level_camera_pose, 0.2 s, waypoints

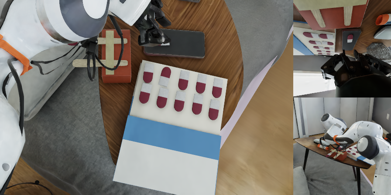R 60 575 322, 59 81 -1, 3 -1 100, 40. Camera 629, 3 96 27, 100 -3 0
R515644331559581499503499600040

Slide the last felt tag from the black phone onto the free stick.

R518647332558581498503500600040
